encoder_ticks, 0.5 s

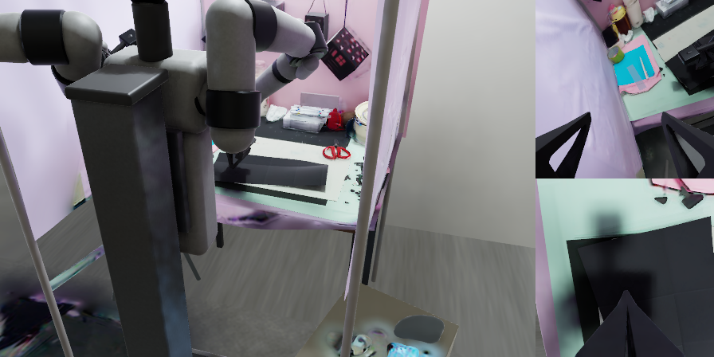R joints -73 14 -101 -76 56 28 -21, 405 32 33, 1 31 -95, 100 -9 -2, 0. L joints -127 108 -125 -141 64 35 11, 276 266 315, 78 2 -63, -30 -87 -40, 89. Camera -730 -434 720, 82 26 -52, 30 -95 0
1215,2205,896,1181,2682,2367,1804,0,601,3281,623,444,2776,2449,2177,89

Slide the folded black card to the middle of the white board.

1232,2206,893,1202,2644,2318,1799,0,601,3281,623,444,2776,2449,2177,89
